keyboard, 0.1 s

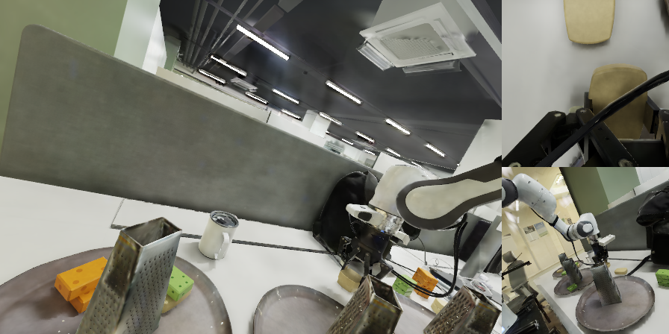R 417 278 508, -1 100 -3, 58 -2 -81, 50. Camera 346, 6 16 99, 93 -36 0

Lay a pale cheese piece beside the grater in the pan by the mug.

> a8 s12 e1 x40
